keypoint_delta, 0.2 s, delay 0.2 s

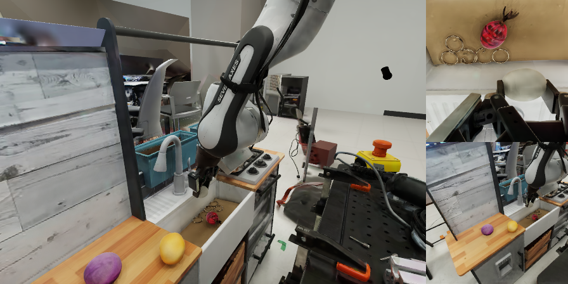R -37 385 617, -20 97 15, -55 1 -83, 48. Camera 542, 0 34 94, 100 0 0

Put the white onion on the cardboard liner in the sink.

R496547460478500466523500533
